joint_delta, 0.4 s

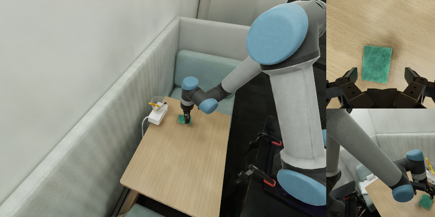R joints -202 -48 117 -160 -97 125, 526 -103 57, -4 -12 -99, -55 83 -8, 85. Camera 362 502 817, 31 -58 -75, -85 -53 6

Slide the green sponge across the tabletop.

R460516492498562521501
